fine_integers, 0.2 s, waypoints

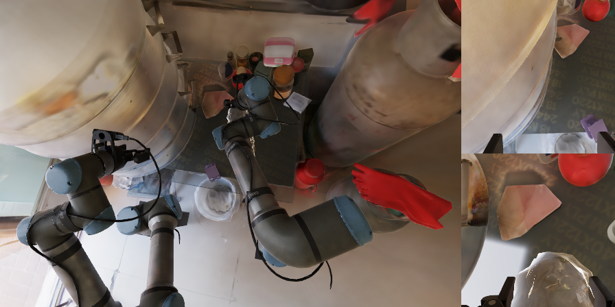R 562 -58 754, 21 32 -92, 28 -92 -26, 72. L 269 234 949, 48 -1 -88, 0 -100 1, 88. Camera 126 -215 1715, 22 15 -96, 17 -98 -11
56150,-5789,75404,-27957,-3599,-3706,7213,26915,23440,94887,30315,-31,7817,8760

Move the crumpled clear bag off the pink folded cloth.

55667,-6083,75402,-27953,-3604,-3605,3332,26916,23440,94887,30315,-31,7817,8760
